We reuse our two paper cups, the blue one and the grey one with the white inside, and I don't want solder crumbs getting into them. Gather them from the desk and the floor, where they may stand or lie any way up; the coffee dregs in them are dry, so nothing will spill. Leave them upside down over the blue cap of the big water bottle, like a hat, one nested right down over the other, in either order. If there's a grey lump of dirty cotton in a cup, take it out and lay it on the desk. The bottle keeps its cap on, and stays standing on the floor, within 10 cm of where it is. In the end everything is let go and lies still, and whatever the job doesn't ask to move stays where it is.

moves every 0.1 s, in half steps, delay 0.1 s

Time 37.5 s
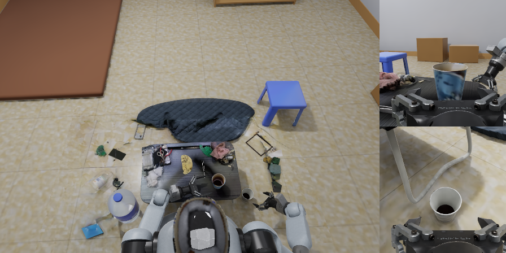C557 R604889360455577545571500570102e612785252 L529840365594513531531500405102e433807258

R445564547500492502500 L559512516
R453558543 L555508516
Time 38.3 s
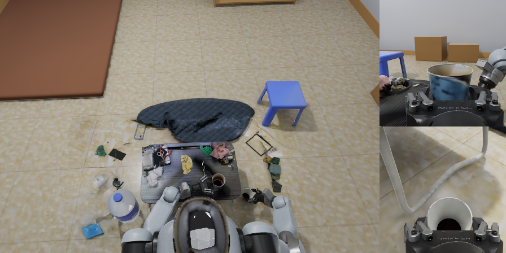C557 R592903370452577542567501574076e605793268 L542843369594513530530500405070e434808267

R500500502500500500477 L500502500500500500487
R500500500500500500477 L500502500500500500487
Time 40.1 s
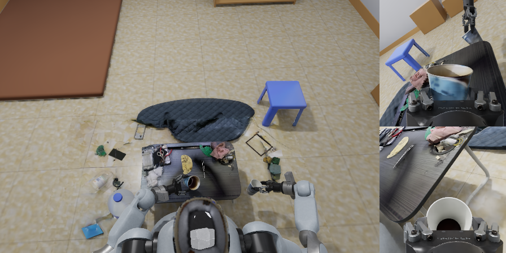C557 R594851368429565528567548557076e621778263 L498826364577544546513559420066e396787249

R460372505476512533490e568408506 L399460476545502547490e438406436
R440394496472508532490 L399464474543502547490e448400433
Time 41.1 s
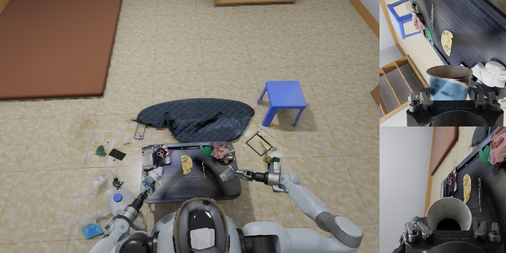C557 R550811372407524527527596507076e639744277 L442811356535539585440579488067e384742216

R362498503474510536490 L383496479543498549490
R364508503472510536490e460586526 L381500478543498549490
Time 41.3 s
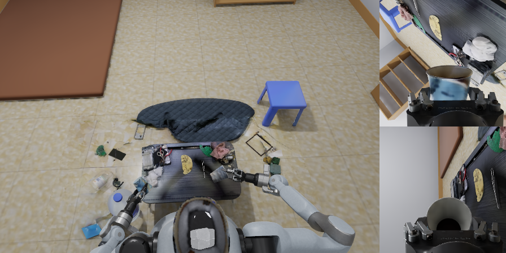C557 R537811372405515529514599496076e637752279 L431810354528530591427568500067e387740211

R365512506472510538490e452588529 L379504480543498549490
R366520504474510536490 L379514482543496549490
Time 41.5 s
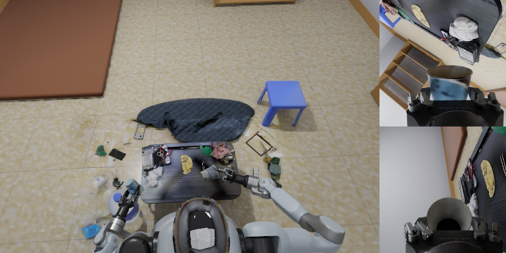C557 R523812373405505532501599486076e632761281 L420809352524519595416553510067e390741208

R369524508474512536490 L381520484543496549490
R375526510472512536490 L395542485541498547490e558616502
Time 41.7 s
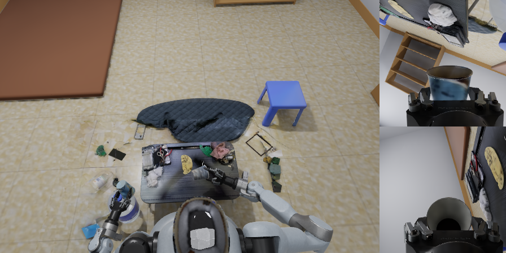C557 R510814374407496536487597477076e626770283 L408809350521507597408535518067e393747207

R381530511472510534490 L405556488539498547490e581652515
R413522509480508525490e436558522 L430554496530494532490
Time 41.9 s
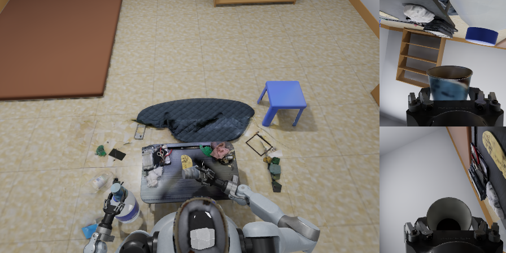C557 R498816375409488540474591468076e618780284 L400813348523496597404516523067e399758208

R443516508487506515490e460532524 L456540503521494519490
R475506508496502506490 L480516507511496509490e561570518
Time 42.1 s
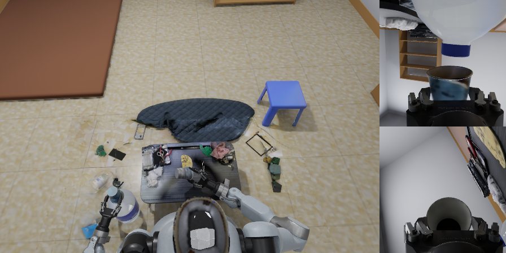C557 R490818376411484544466587463076e612786286 L395819347522490597403504523067e407771210

R490498503 L484500507504496502490e528530508
R502496504 L492490505
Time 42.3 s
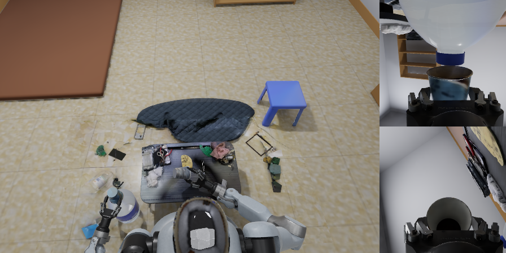C557 R488819376412483544465586462076e611787287 L393821347521488597402501522067e413777211

R502496502 L498492504
L502494504
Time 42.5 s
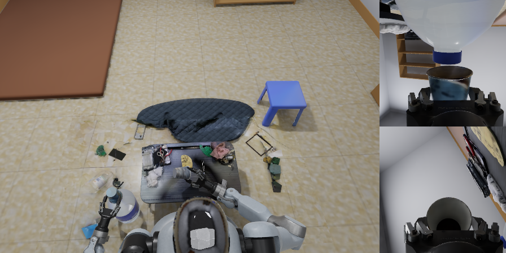C557 R488819376412483544465586462076e611787287 L392821347521488597402501521067e413778211

L500494504
L500494502
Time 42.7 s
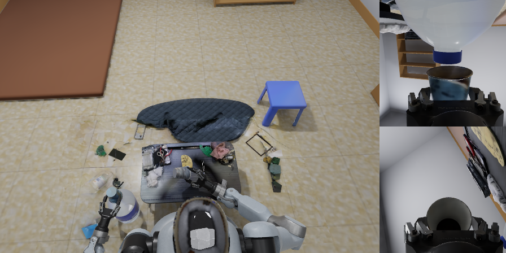C557 R488819376412483544465586462076e611787287 L392821348521487597402501521067e413778211

hold
hold
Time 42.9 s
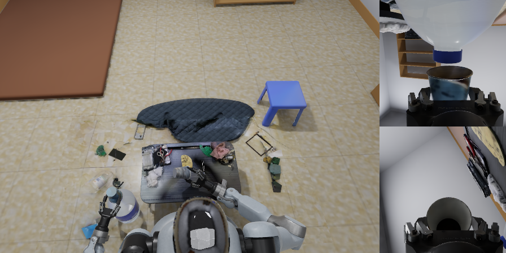C557 R488819377412483544465586462076e611787287 L393820348521487597402500522067e413778211

hold
hold
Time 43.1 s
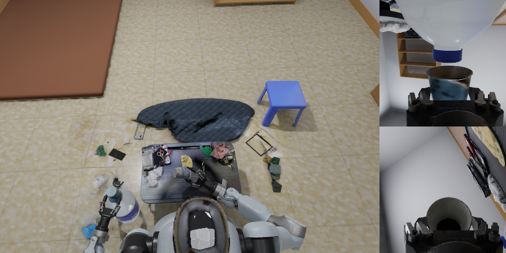C557 R488819377412483544465586462076e611787287 L393820348521487597402500522067e413778211

L504516500
L508530501
L508542501e541542517
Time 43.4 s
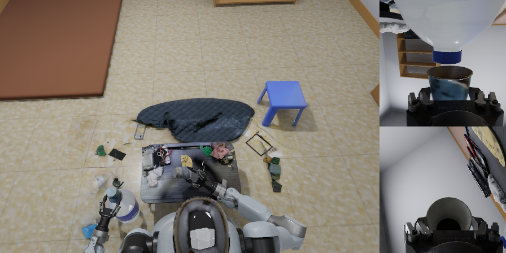C557 R488819377412483544465586462076e611787287 L393821348521487597402500522067e414779212

L504544500e551548521
L492536501
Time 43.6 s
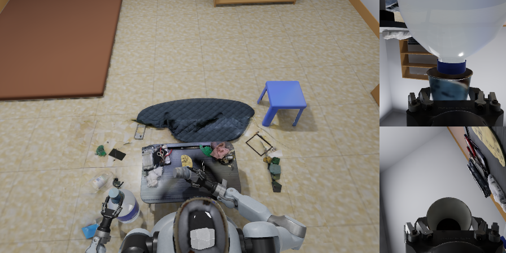C557 R488819377412483544465586462076e611787287 L394826348522487597403500523067e417782214

L492532503
L498524502e537532518
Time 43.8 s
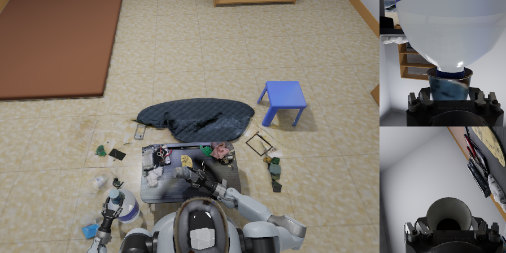C557 R488819377412483544465586462076e611787287 L393829348522487597402500522067e420786216

L502518500e549534515
L496508500
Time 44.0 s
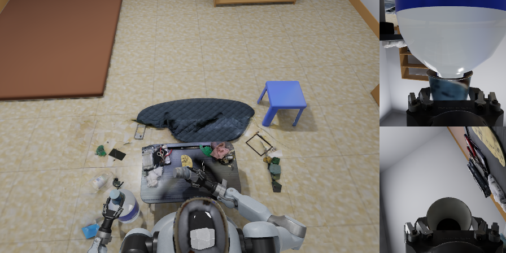C557 R488819377412483544465586462076e611787287 L394831348522487597402500522067e422789218

L498506500
hold
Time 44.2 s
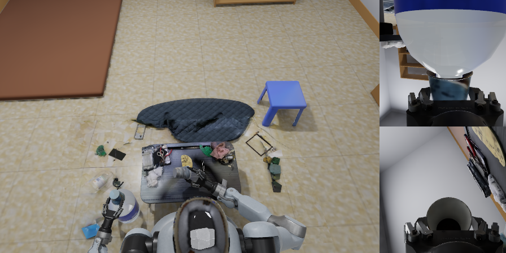C557 R488819377412483544465586462076e611787287 L393831348521487597402500522067e425790219

hold
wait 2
L502502500498500500524
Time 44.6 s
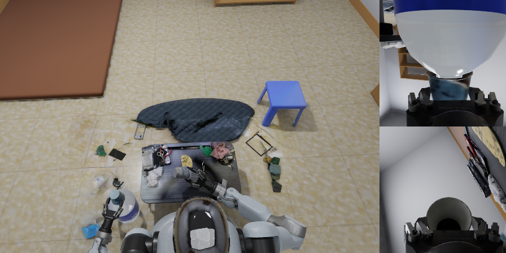C557 R488819377412483544465586462076e611787287 L393832348521487597402500522067e425790219

L502502500498500500524
L500500500500500500519
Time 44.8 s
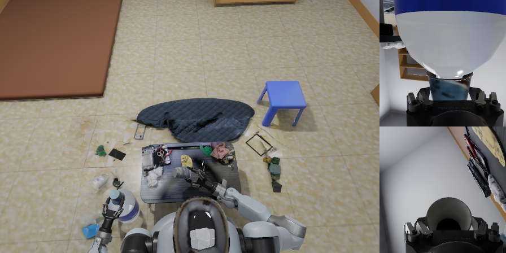C557 R488819377412483544465586462076e611787287 L393832348521487597402500522077e425790219

L500500498500500500505
hold
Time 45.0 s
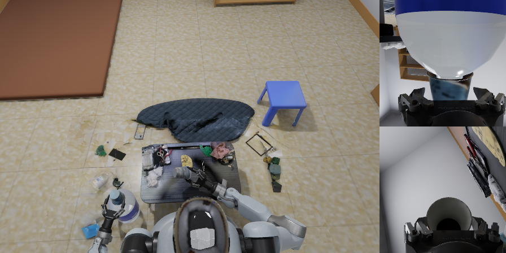C557 R488819377412483544465586462076e611787287 L393832348521488597402500522089e425790219

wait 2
L493504478500500500505
L489506455500500500505
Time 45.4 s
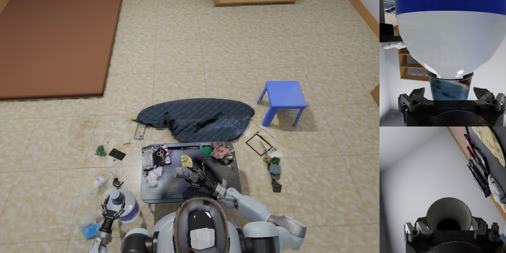C557 R488819377412483544465586462076e611787287 L394832347522487597402500522090e425790218

L481516427498498500507e529498482
L477516412498498500505e535500482
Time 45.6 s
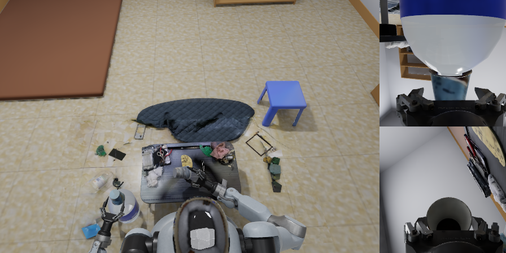C557 R488819377412483544465586462076e611787287 L393832342522487597403500522094e426789217

L475516420498496500507
L476512436498498502505
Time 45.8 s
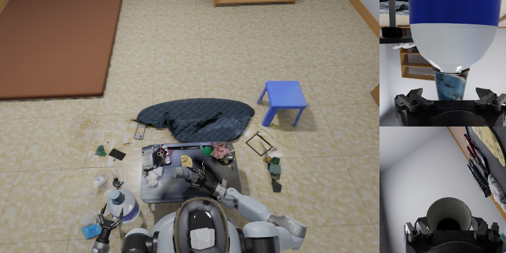C557 R488819377412483544465586462076e611787287 L391834334522487597402501522097e430789215

L488508465
L493504488e506504502
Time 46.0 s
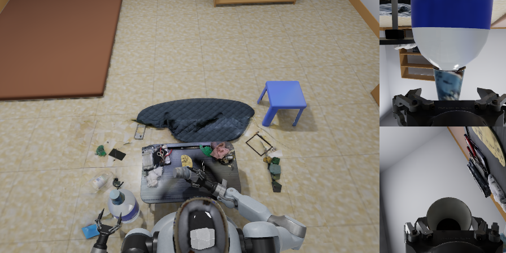C557 R488819377412483544465586462076e611787287 L389835328521488597402501521101e430789214

Le506506504
hold
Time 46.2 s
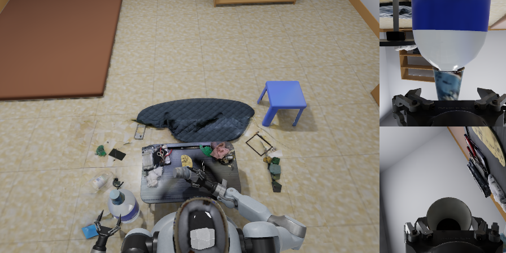C557 R488819377412483544465586462076e611787287 L389835327521488597402501521101e430788214

hold
hold
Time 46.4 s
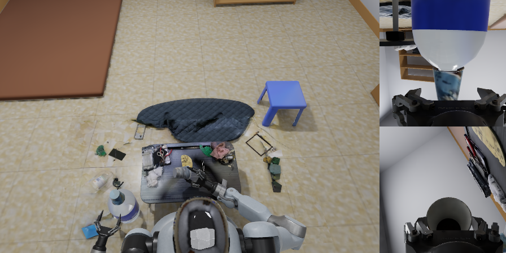C557 R488819377412483544465586462076e611787287 L389835327521488597402501521101e431789214

L522492495498504494500
L545486487495506488500
L581480481489510477500
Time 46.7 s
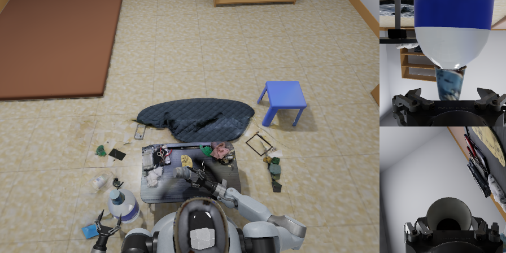C557 R488819377412483544465586462076e611787287 L391834327522488597403503523101e432788212

L607472485488514473500
L622466498488516471500
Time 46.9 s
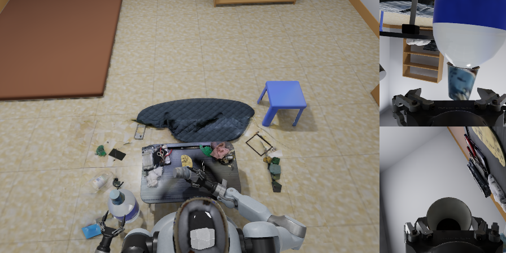C557 R488819377412483544465586462076e611787287 L399832326524490596404513526101e435784207

L622466510488516471500e505446450
L621468524486518469500e485448459
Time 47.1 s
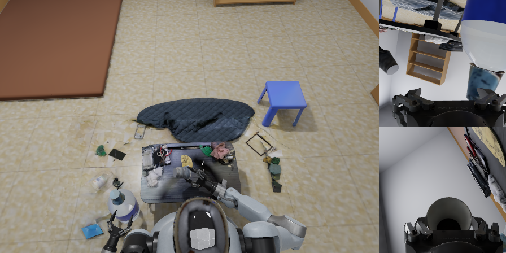C557 R488819377412483544465586462076e611787287 L411829326528492596407524529101e438780202

L622470530486520469500
L618470540488516469500
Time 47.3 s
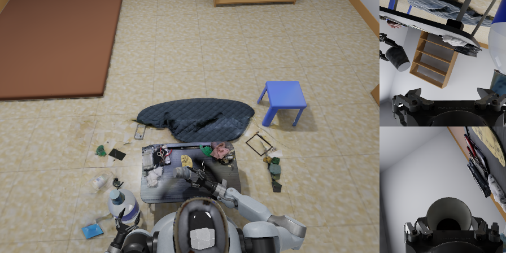C557 R488819377412483544465586462076e611787287 L422826329533494594413536533101e437776199

L615472543488516471500e464478494
L613472549488516471500e448484503
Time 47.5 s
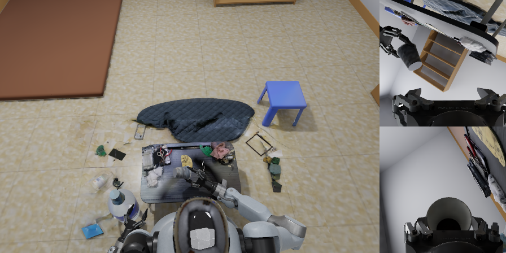C557 R488819377412483544465586462076e611787287 L433823333537494593419546535101e435774198

L613474551486518469500
L610474559486518467500
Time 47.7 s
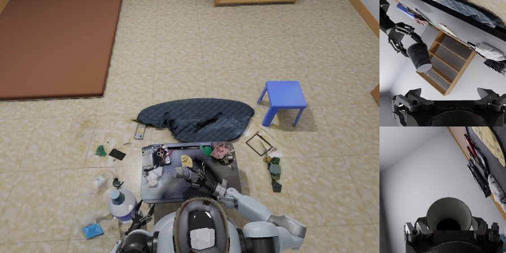C557 R488819377412483544465586462076e611787287 L444821338541495591426556537101e431773198

L604472567490516469500
L596472570490516471500e469540546
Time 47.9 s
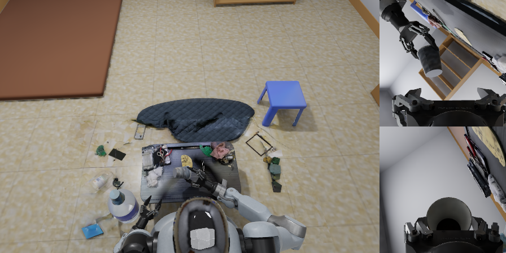C557 R488819377412483544465586462076e611787287 L454819344546495589435566537101e429776201

L590476570490514471500e469544554
L567482554493512480500
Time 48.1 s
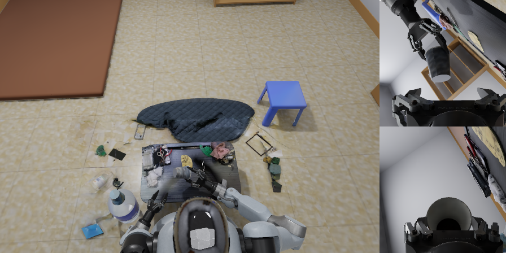C557 R488819377412483544465586462076e611787287 L463817351549494587444574537101e427780205

L544490537495508486500
L517496519498504494500
